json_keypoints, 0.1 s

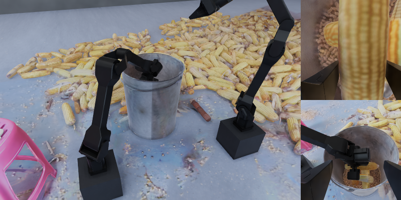R 193 -127 580, 47 66 -59, 75 -65 -13, 61. L 303 33 146, 27 -6 -96, -71 -69 -16, 47. Camera -523 302 761, 78 -27 -57, -34 -94 -1
{"right": {"points": [137.0, -206.2, 650.9, 162.7, -101.0, 585.4, 223.0, -153.5, 574.5]}, "left": {"points": [270.8, 39.7, 260.9, 279.6, 10.2, 140.2, 326.9, 55.9, 150.9]}}

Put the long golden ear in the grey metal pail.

{"right": {"points": [136.8, -206.1, 650.9, 162.2, -100.4, 585.5, 223.4, -153.8, 574.4]}, "left": {"points": [272.1, 39.4, 257.9, 296.6, 25.5, 140.8, 311.7, 40.1, 144.1]}}
